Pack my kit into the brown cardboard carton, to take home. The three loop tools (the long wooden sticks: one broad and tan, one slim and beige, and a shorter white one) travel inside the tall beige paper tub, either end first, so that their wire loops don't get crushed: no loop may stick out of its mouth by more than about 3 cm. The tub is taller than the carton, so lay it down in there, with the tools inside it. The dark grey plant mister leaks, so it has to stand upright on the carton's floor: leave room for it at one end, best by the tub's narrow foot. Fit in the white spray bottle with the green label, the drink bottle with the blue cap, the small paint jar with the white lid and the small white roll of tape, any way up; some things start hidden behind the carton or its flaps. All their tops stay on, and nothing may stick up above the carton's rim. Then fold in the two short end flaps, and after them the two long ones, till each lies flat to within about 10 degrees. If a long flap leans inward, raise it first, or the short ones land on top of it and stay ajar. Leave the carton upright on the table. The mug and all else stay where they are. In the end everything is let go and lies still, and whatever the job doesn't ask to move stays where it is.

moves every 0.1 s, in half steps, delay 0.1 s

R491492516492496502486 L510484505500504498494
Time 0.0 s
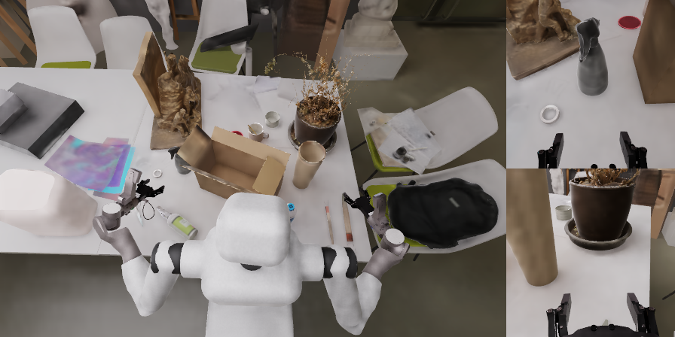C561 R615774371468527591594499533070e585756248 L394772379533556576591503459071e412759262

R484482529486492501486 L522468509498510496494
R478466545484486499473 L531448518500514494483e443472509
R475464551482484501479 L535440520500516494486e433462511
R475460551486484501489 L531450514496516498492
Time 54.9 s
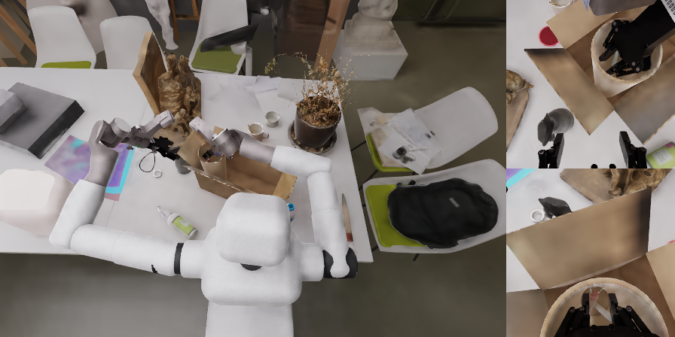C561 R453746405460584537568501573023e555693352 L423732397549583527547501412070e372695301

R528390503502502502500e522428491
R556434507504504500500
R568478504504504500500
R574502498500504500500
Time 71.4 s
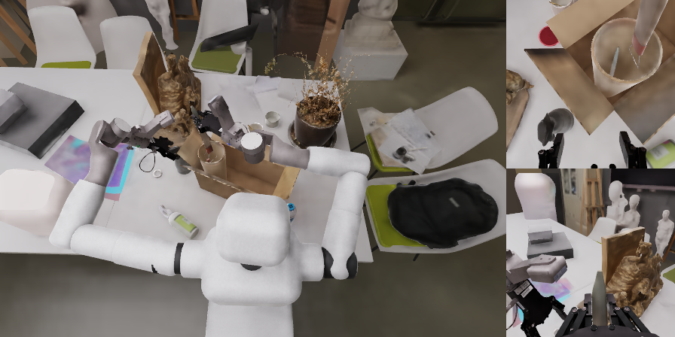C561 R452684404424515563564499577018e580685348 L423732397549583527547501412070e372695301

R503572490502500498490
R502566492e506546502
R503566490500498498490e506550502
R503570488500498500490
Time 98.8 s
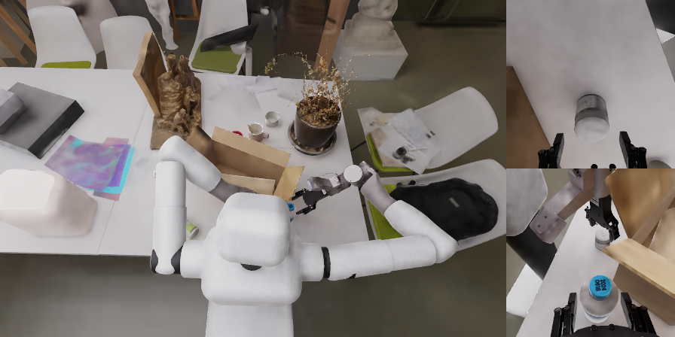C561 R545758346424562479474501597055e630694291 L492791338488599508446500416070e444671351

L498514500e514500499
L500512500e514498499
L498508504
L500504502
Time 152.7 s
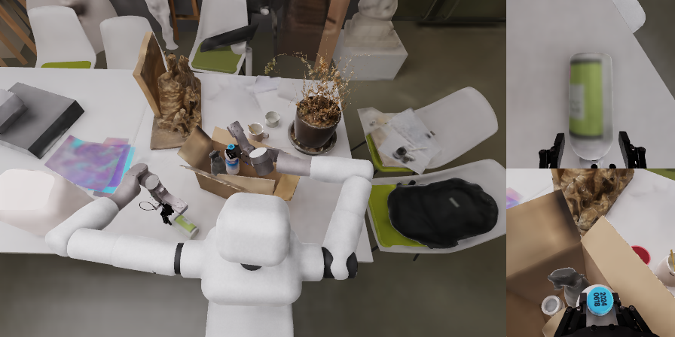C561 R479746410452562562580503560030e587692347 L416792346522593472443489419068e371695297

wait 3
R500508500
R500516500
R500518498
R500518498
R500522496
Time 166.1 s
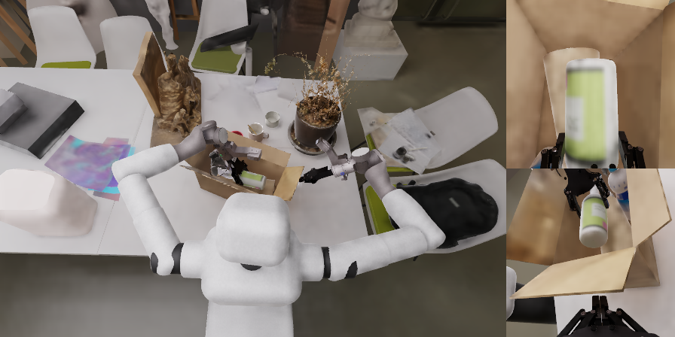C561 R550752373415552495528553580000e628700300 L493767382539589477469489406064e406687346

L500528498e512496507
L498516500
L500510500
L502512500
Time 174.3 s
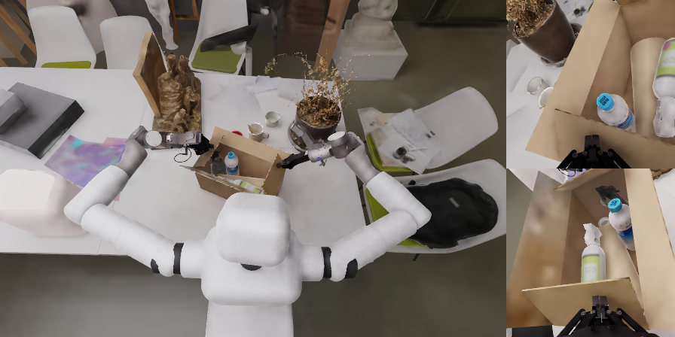C561 R526741384418557499533548581000e622699315 L461744409579557523497541409000e379693318

R467528510 L517534487e498520500
R476522505 L512524493
R482524507 L508520496
R484524505500500498500 L508520496
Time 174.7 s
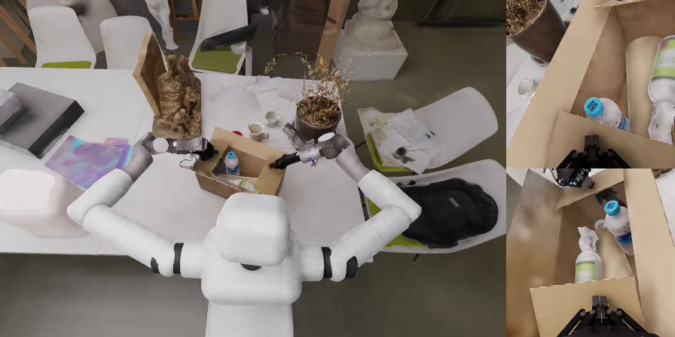C561 R520746387419558500534547581000e619702320 L465751406579557523497540409000e379695318

R486522503 L508518494
R488516501 L504510496
R492516502 L502504498
R494514502
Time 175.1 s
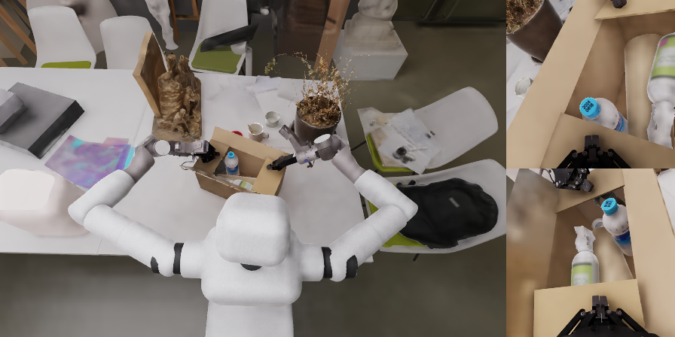C561 R518750387419559500535547581000e617704321 L466753406579557522497540409000e379696319

R494512502500500498500
R494512502
R494512502
R496510502502500498500
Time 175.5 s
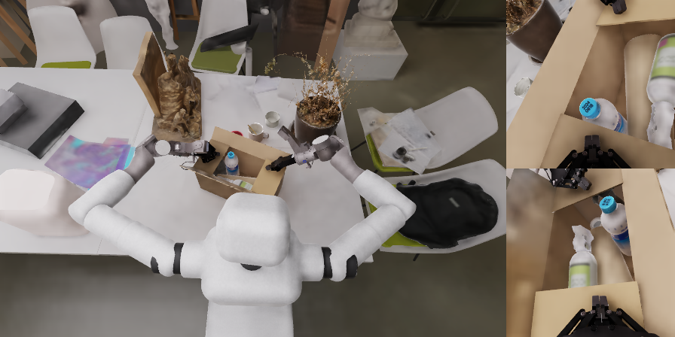C561 R517752388419559500535547581000e617704322 L466753406579557522497540409000e379696319

R496506500
R496502498
hold
hold
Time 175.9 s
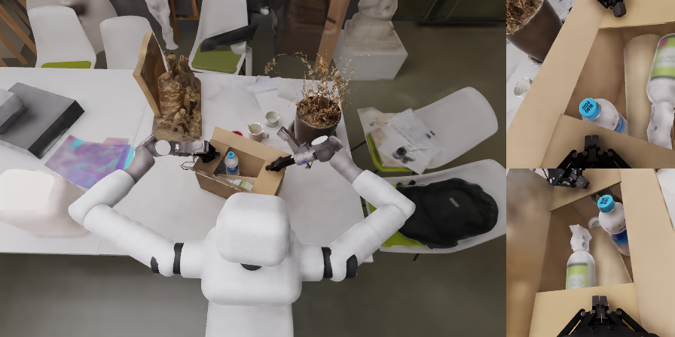C561 R517753388420560501536546581000e617704322 L466753406579557522497540409000e379696319

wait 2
R498478500 L498480500
R500458502498500500500 L498460500
R503440524496508500500 L476450507500498494500
R508438542492512500500 L453456512501498490500
R510440549490512497500 L441466515501496490500
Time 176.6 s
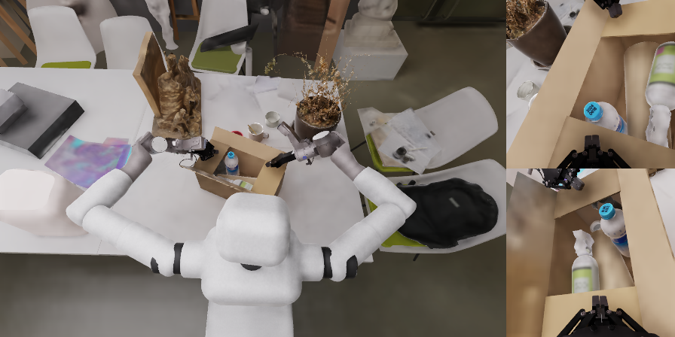C561 R517746390420561501539549578000e616702324 L464747406581555521497539408000e378695317

R511456557488516499500 L435482513501496488500
R510468569486518501500 L427498508499496486500
R514478573484518501500 L422510506497494486500
R506482544492512502500 L452508504498496492500e495520490
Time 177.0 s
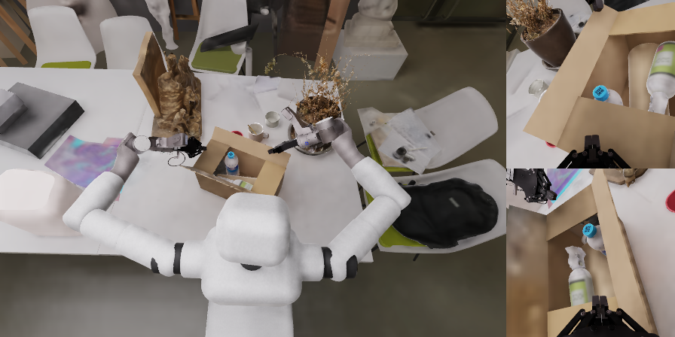C561 R520739402421562504547556568000e611699329 L451744407585547522502539408000e377697314

R506496540490510503500 L456518492499496490500e493522482
R507510552484512507500e468490528 L449520477501496482500
R511516565482516509500e462490534 L431536472499494482500
R508508540490510503500 L457524484499496490500
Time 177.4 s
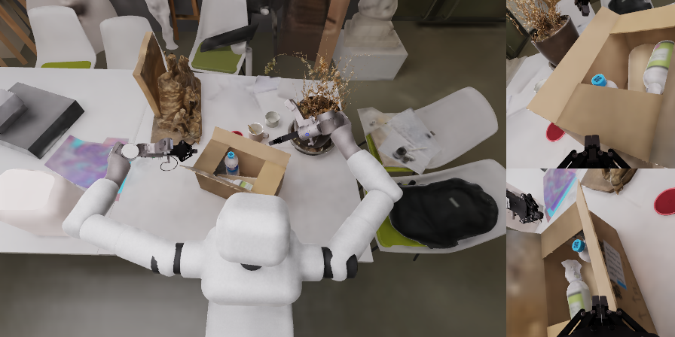C561 R521739412419559505550565557000e606699335 L441747405589538524508539408000e375700311

R501522518488508503500 L463528478499496490500
R494536508482508507500 L460526464501498482500
R494552508478508507500 L446544455497496482500
R496534506486506505500e483500513 L465530472497496490500
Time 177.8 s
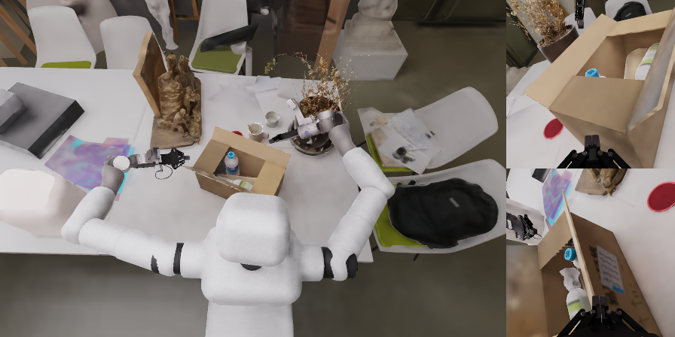C561 R521744416417556504551572547000e601700338 L433752399593527526514538409000e374703307

R492538498484506505500e485502511 L478524463497498488500
R492550492476506505500 L485516445499502476500
R489552489476506507500 L481528441497502480500
R487514483488504503500 L509514448497504484500
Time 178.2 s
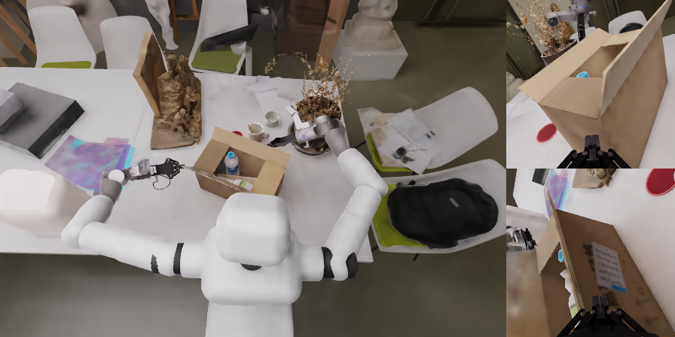C561 R519753416415552500549580534000e598702340 L429756390596514525519535408000e374705305

R487480473498500498500 L535492450497506482500
R488458469e529466483 L547482446497510482500
R488458469506498498500e529460481 L551478451497510486500
R492468470508498494500 L554474459499510486500
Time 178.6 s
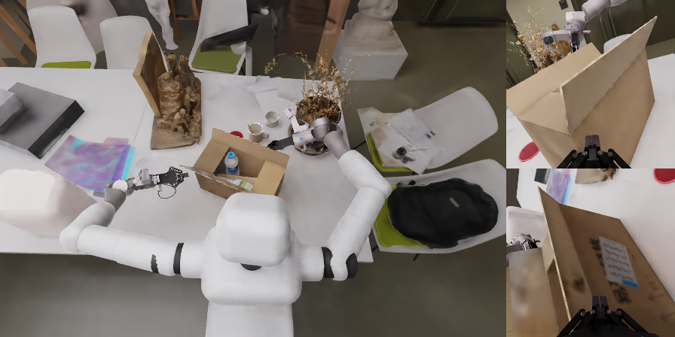C561 R516751410415552499550581531000e601701338 L436754380598503521519531407000e373706302

R488466465506498496500 L556470461499510486500e497506484
R493478480 L533482476498506492500e497508486
R491486476506498498500 L531480476500506492500
R486494467506500496500e519476481 L544476468499508490500
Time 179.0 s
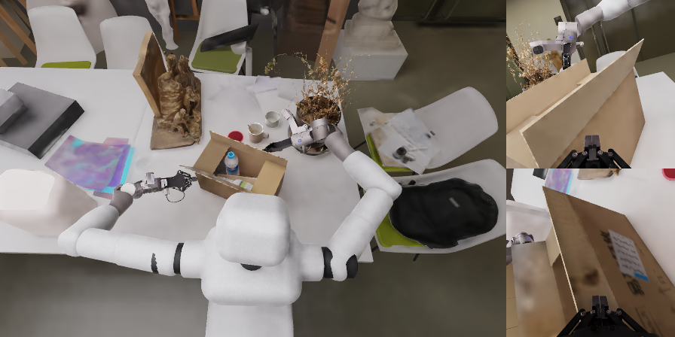C561 R514746405417555500552578535000e606696335 L446750374599496514515529406000e372706300

R482494455506498496500e521474481 L556470461499510486500
R491496474504498496500 L533482476500506492500
R490510469506498496500 L535478488500506494500
R482526457510498493500 L550464493498506492500
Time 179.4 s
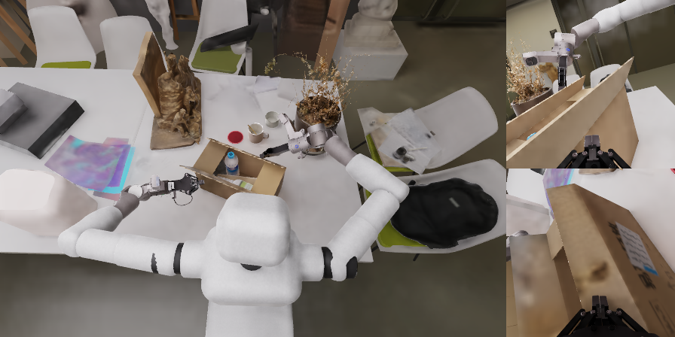C561 R510746398418557502554575539000e609694332 L454746368599489509512528405000e372706300

R488518463504496496500 L538470494500506492500
R493518478502498498500 L523472521504500506500
R495530484506500494500 L522470547505494518500
R497524484 L525460561509492522500
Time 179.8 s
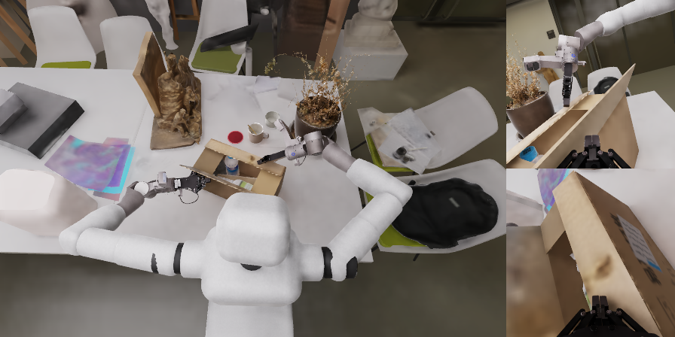C561 R508751393420560504556571543000e611694330 L461742370599491508510527404000e373706301

R500508492 L525470561509490524500
L527484561509490524500e504506508
L529496560507492524500e507514518
L527514555507492522500
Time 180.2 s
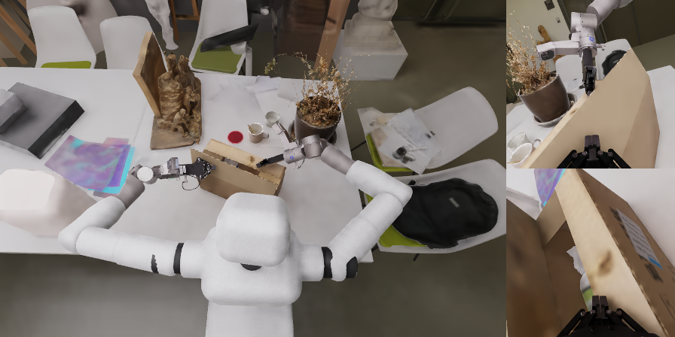C561 R507753391421561504556570544000e611694329 L466740383598510515511533406000e373705302

L524522547507494520500
L514514531503496514500
L509512522503496510500
L507518520505496512500
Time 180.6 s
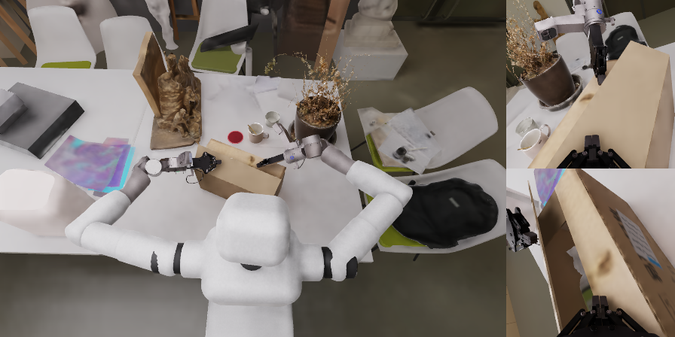C561 R507753391421561504556570544000e611694329 L470745391595523520510537408000e374707306

L509518516503498510500
L507512514502498508500
L503512510502498508500
L504508508502498506500
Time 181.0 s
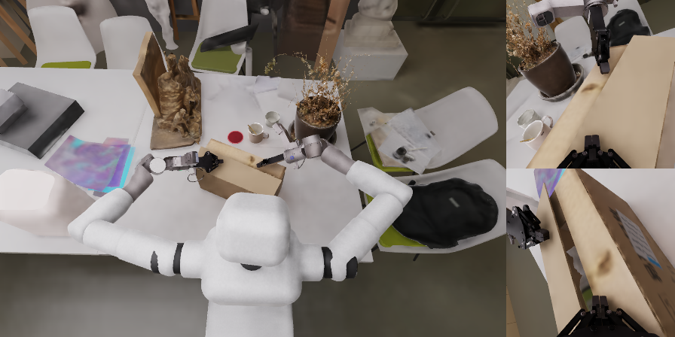C561 R508753391421561504556570544000e612694329 L472749394593530522509540409000e375707308

L504508506502498504500
L504506504502500504500
L504508502502500504500
L504506504502498504500
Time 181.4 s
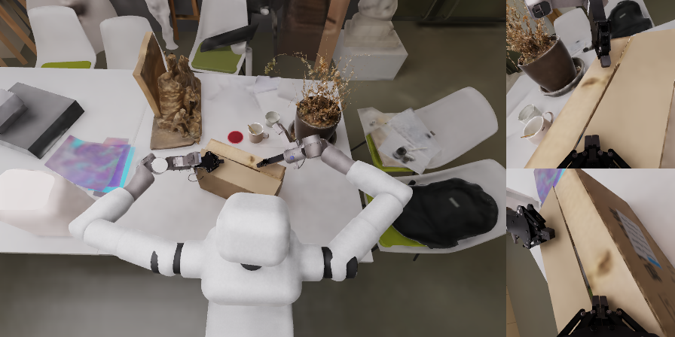C561 R508753391421561504556570544000e612694329 L472751396592533524509541409000e375708309

L502506504502498504500
hold
hold
hold
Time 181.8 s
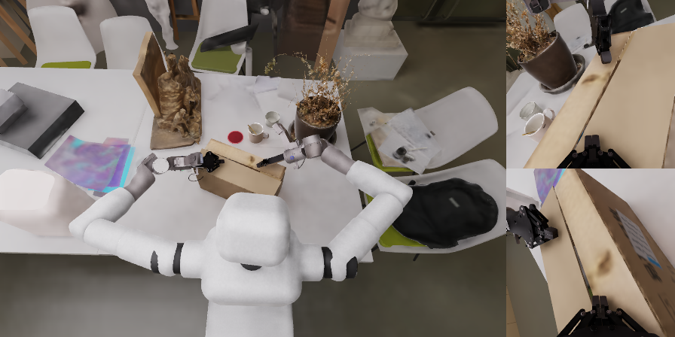C561 R508753391421561504556570544000e612694329 L472752396591534525509542410000e375707309

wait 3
R500484500 L500482500
R500466500 L500466500
R508440492508498496514 L484440503494494504514
R519422485516498493514 L468426506490490505514
R529428475525498489533 L453430512488484507533
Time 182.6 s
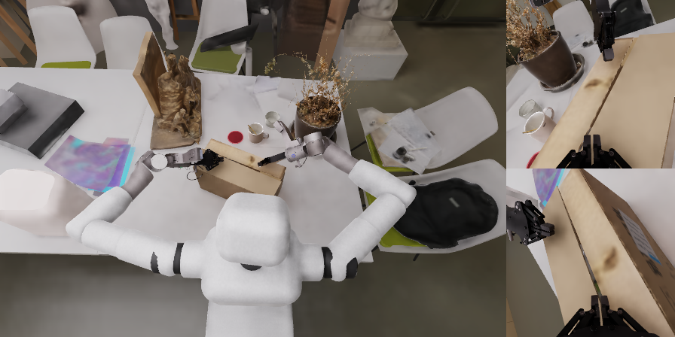C561 R510747390423564505558567546007e614692327 L471745396589538525510538408007e374705307

R538442468529498485524 L445448513481480511524
R540452464529498485536 L441456511479480511536
R540454466529496485525 L441454511481480511525
R532462472523498487526 L451462510486484509525
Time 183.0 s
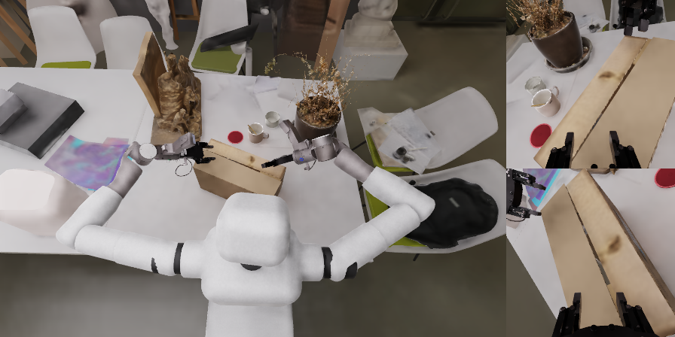C561 R518737383430570517564550558050e621688316 L460736398582549530520524405051e373701302

R523468479518498491514 L466468508490488505514
R511480487510498497508 L480482507494494502507
R502488496 L492488506
R498492500 L496494502
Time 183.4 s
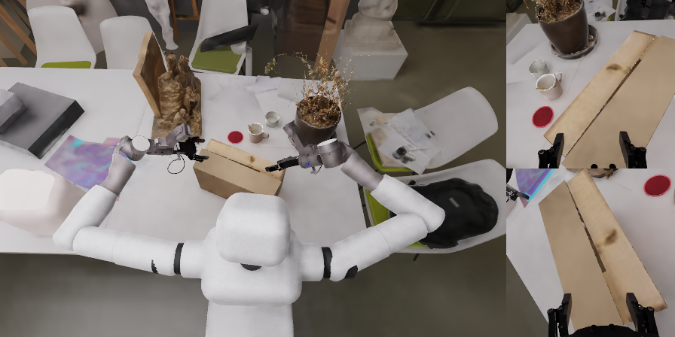C561 R522733380434572523567540563069e624687309 L454732399578554532526518405070e372699301

R498492500 L498496500
R498494500 L500496500
R498496500 L500496500
hold
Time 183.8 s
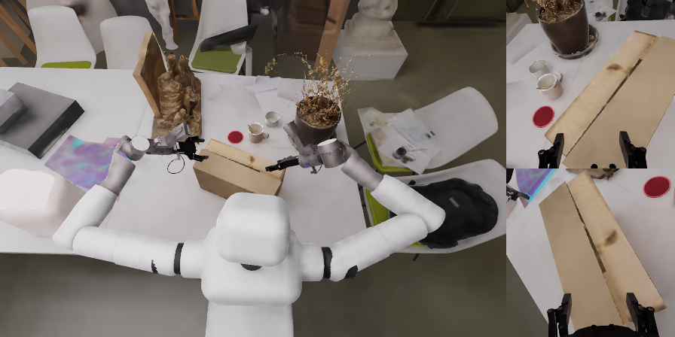C561 R522733380434571524567540563069e624687309 L454732399578554532526518405070e372699301

hold
hold
hold
hold
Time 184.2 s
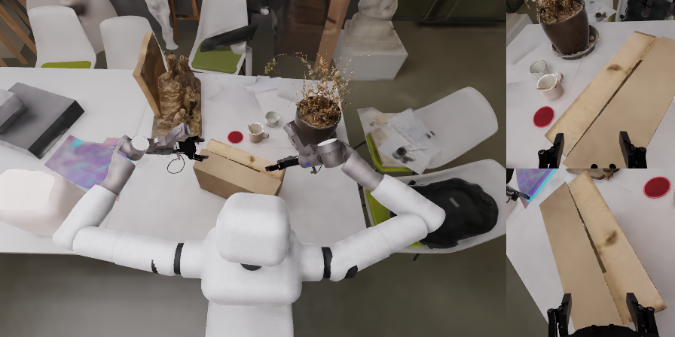C561 R522732380434571524566540563069e624687309 L454732399578554532526518405070e372699301

hold
hold
hold
hold
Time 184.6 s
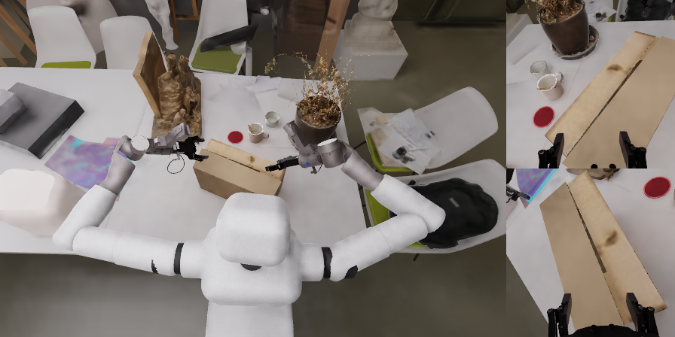C561 R522732380434571524566540563069e624687309 L454732399578554532526518405070e372699301

hold
hold
hold
hold
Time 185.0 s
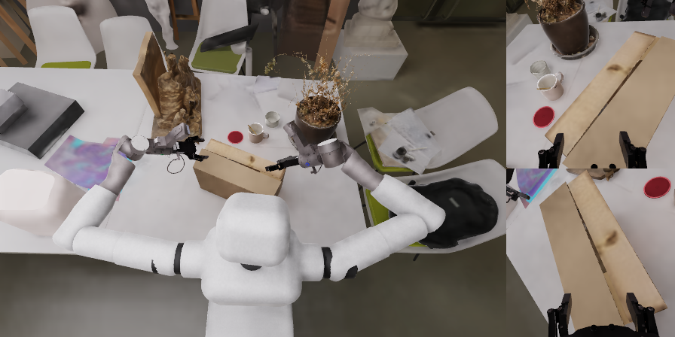C561 R522732380434571524566540563069e624687309 L454732399578554532526518405070e372699301

done
